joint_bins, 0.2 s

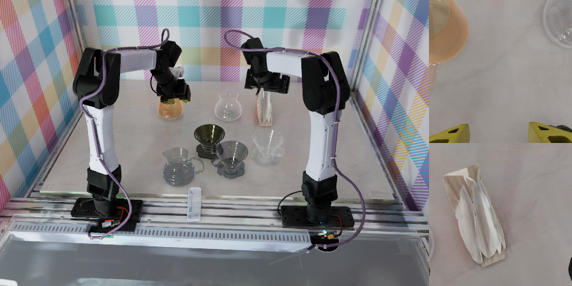R joints 28 100 82 -37 33 33, 432 -182 184, 67 -26 -70, -30 -95 7, 93. L joints -23 99 80 -42 3 -19, 394 134 141, 41 -23 -88, -11 -97 20, 42. Camera -695 -44 843, 77 4 -63, 5 -100 0

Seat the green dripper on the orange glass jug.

122 116 113 133 122 122 254 122 120 121 121 139 123 114
